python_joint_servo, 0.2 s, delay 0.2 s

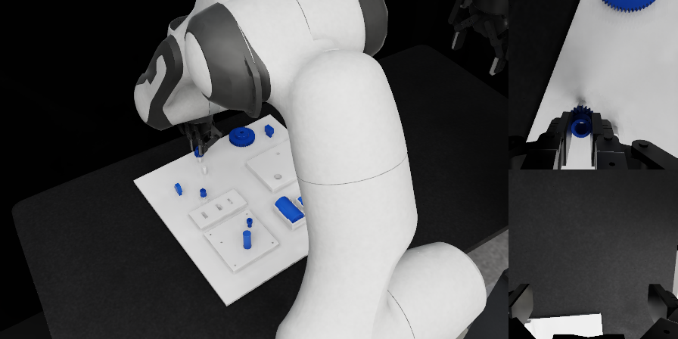R joints 0 -41 -1 -153 0 113 44, 331 -256 307, 0 1 -100, -100 0 0, 85. L joints -1 29 -3 -116 3 151 13, 627 196 67, 11 -1 -99, -90 -43 -10, 14. Camera -178 507 884, 60 -34 -73, -51 -86 -2
right.servo_j([-0.005, -0.712, -0.019, -2.674, -0.004, 1.966, 0.769])
right.gripper.move(0.085)
left.servo_j([-0.024, 0.505, -0.059, -2.025, 0.059, 2.638, 0.220])
left.gripper.move(0.014)

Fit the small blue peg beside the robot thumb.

left.servo_j([-0.034, 0.513, -0.053, -2.019, 0.056, 2.640, 0.220])
left.gripper.move(0.000)
